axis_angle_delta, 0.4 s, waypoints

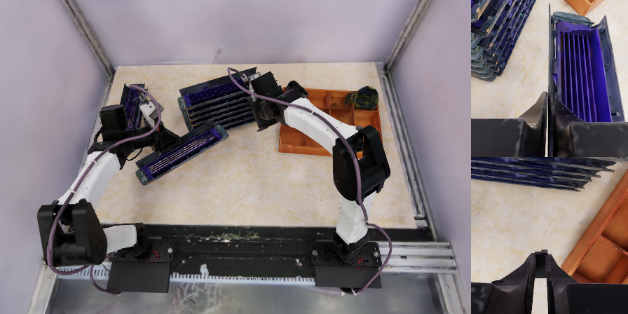R 393 -63 130, 54 25 -80, 44 -90 1, 11. L 300 190 178, 48 -81 -34, -76 -58 29, 4. Camera -184 -40 956, 48 6 -88, 3 -100 -6

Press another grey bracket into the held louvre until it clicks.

right position: -2.3 4.9 5.3; rotation: 0.51 -0.84 -0.21 7.6; gripper: 0.5
left position: 1.5 -1.8 -1.8; rotation: -0.33 -0.69 -0.65 4.6; gripper: 0.0
